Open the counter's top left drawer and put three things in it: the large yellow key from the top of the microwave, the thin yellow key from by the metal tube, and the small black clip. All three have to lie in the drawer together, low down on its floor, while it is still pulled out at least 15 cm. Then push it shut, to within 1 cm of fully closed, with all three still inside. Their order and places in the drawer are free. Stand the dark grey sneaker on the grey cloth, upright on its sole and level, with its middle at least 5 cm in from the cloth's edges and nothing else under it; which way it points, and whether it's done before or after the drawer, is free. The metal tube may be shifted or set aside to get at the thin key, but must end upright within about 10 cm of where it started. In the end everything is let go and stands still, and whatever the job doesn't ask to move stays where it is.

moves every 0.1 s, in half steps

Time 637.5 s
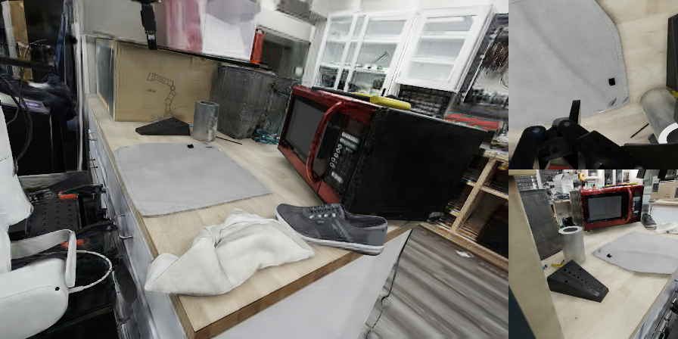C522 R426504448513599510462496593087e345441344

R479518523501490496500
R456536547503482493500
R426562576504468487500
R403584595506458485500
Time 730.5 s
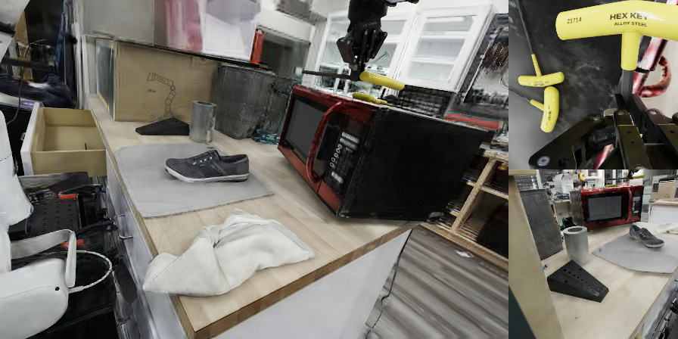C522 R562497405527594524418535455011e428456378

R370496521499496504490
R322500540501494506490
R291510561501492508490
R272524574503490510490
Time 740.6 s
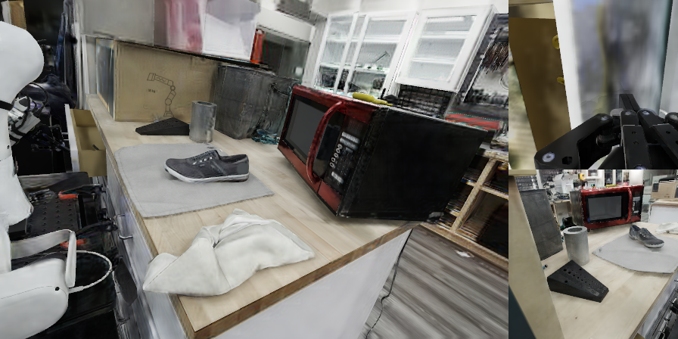C522 R340605476557565551444576466000e332458400

R604518590517504467500
R597518583516502469500
R591518580514502472500
R577518568511502476500
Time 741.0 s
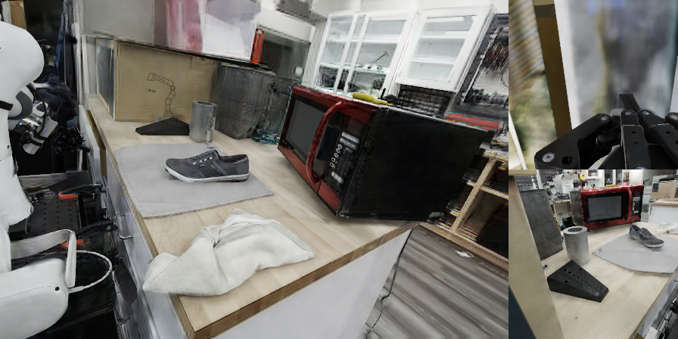C522 R352605485565553554453584473000e329463404

R563518557509502478500e486552544
R547520546506500483500e494544539
R536520537502500490500
R524522527501500492500
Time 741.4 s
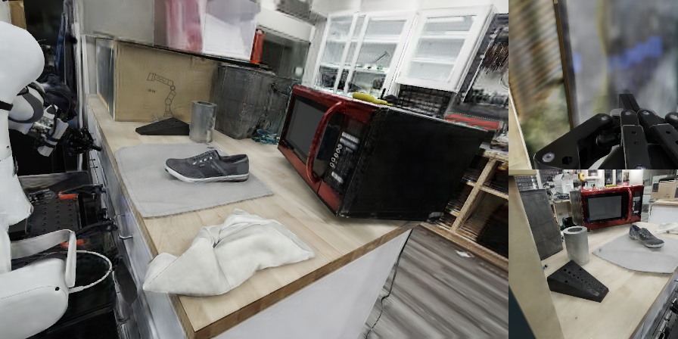C522 R359605490568548556458588476000e328466407

R513522520
R508522515
R506522513
R506522511
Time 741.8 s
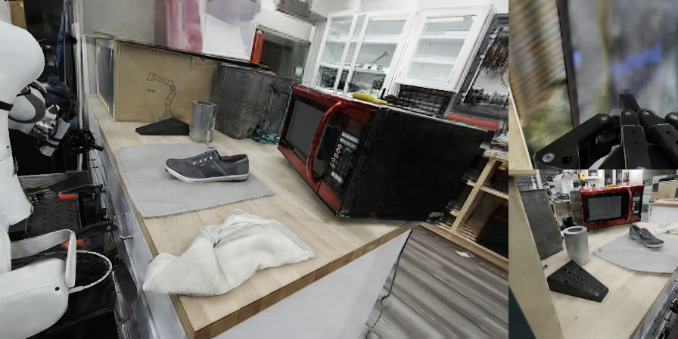C522 R360605491568547556458588477000e329467407

R506522511
R506522511
R507518509
R509512505
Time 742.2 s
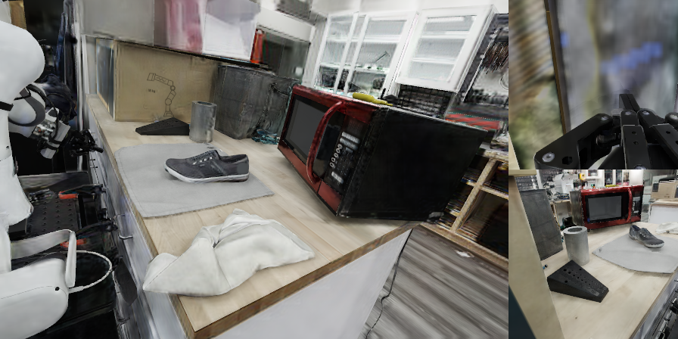C522 R359607492569546556460589476000e328469409

R511506504
R510502502
R510500502
R510498502
R510498502
R484492486
R457484470500500500500
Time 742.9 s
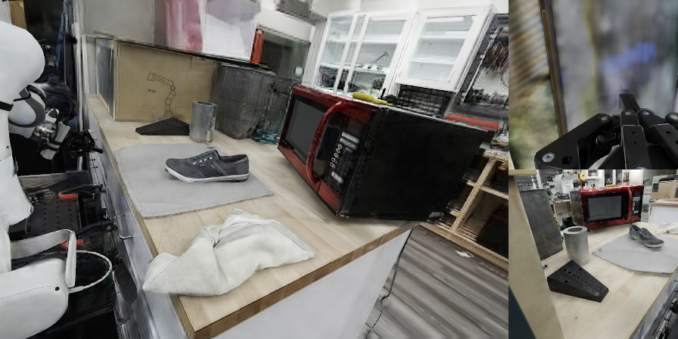C522 R359608492569545556461589476000e327469409

R437474455500500500540
R418464439498500502540
R420456435498502502540
R432452435496502503540
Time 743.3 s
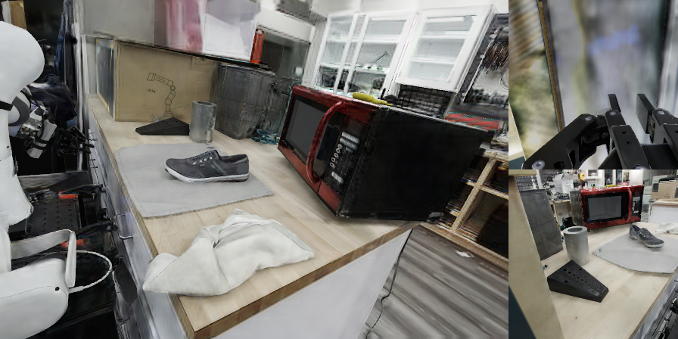C522 R349605489569544558461589478027e326468406

R451456439494502503540
R465460442494502501540
R481470450492502501540
R490476457492502501537
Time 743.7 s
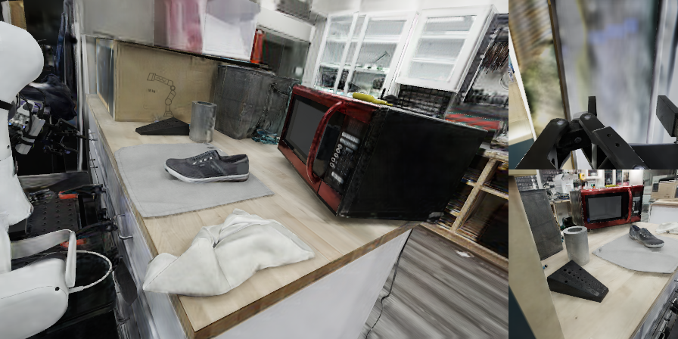C522 R344602486568544558461589478065e326465403

R494482460494502501527
R494484462494502501518
R493486465494502501508
R493486465494502503500
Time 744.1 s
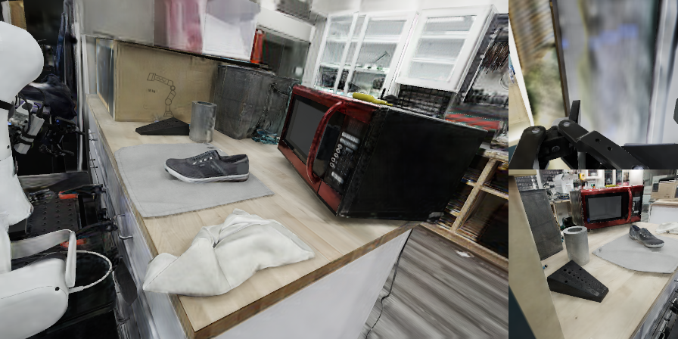C522 R345601484569544557461589478088e326464402

R491486469
R493488479
R498492488
R501498496
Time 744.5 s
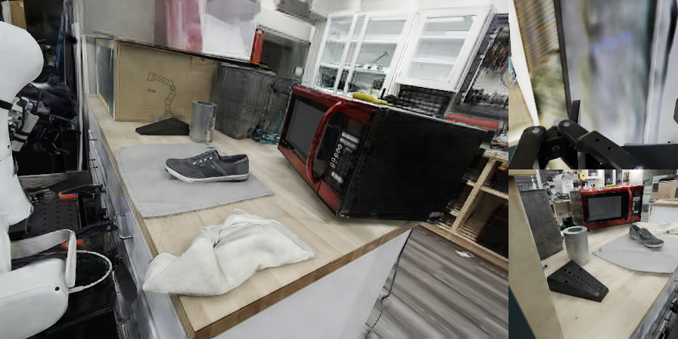C522 R343599481568546557460589476088e327462400

hold
R501506504
R501506506
R501506506
R501506506
R501506506
R501506506
R499506506
R499506504
R497506505
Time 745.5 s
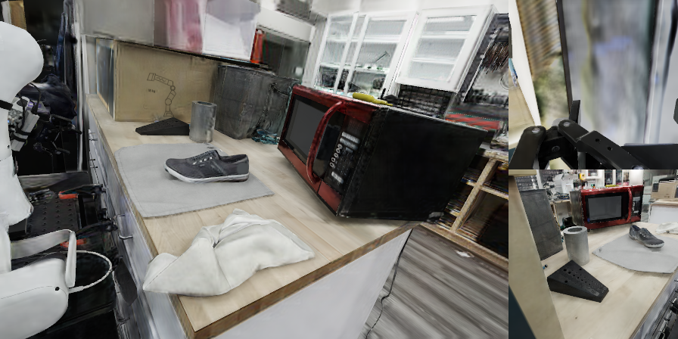C522 R344599480569546556460589476088e327461399

R497506505
R497506505
R499504504
R498502502
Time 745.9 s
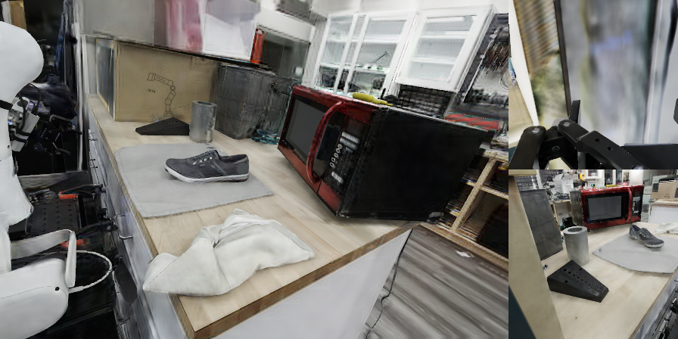C522 R344600481569546556460589476088e327462400

hold
hold
hold
hold
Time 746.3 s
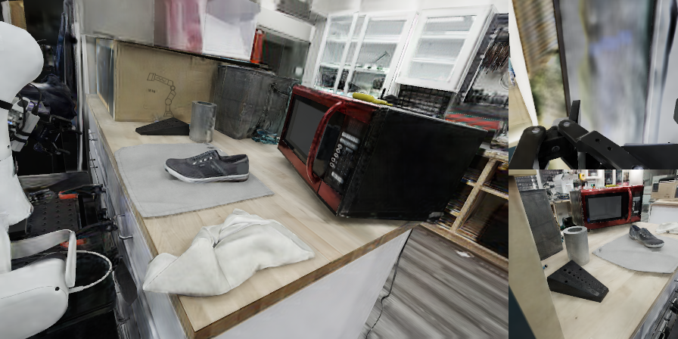C522 R344600481568546556460588476088e327462400

hold
hold
hold
hold
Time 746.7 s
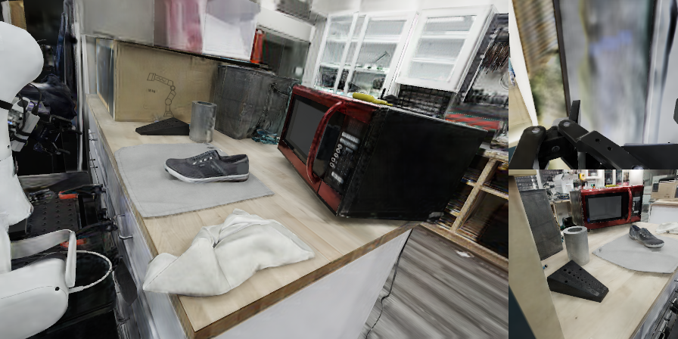C522 R344600481568546556460588476088e327462400

hold
hold
hold
hold
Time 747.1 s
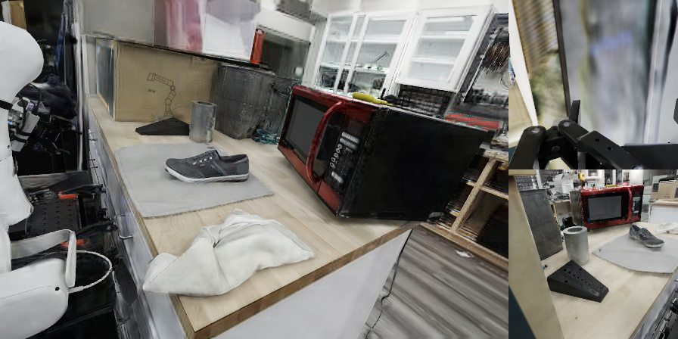C522 R344600481568546556460588476088e327462400

done
